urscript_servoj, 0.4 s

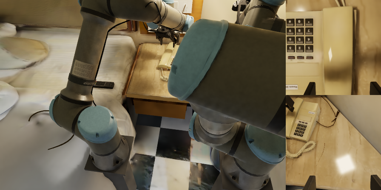R joints 68 -114 135 -134 -73 -22, 440 -197 505, 49 12 -87, 8 -99 -9, 76. L joints 66 -48 83 -134 -88 170, 738 85 290, 13 -1 -99, 23 97 2, 76. Camera -328 2 1023, 65 17 -74, 17 -98 -8
servoj([1.1919, -1.9912, 2.3523, -2.3444, -1.2740, -0.3759]) # right
rq_move(35) # right
servoj([1.1574, -0.8360, 1.4462, -2.3339, -1.5384, 2.9634]) # left
rq_move(35) # left

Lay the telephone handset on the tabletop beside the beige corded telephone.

rq_move(34) # right
servoj([1.1564, -0.8009, 1.4553, -2.3776, -1.5377, 2.9625]) # left
